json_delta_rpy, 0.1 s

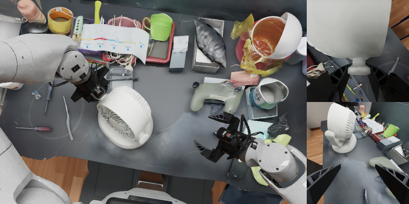R 252 -147 160, 29 66 -69, 92 -39 2, 89. L 325 222 116, -16 -23 -96, -81 58 0, 41. Camera 159 9 1038, 18 3 -98, 15 -99 0

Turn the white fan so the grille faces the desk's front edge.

{"right": {"position": {"x": -0.1, "y": 5.8, "z": -1.0}, "rotation": {"roll": -0.4, "pitch": -0.2, "yaw": 1.1}}, "left": {"position": {"x": -2.3, "y": 1.2, "z": -0.1}, "rotation": {"roll": 0.0, "pitch": 0.3, "yaw": 1.6}, "grip": 0.00}}
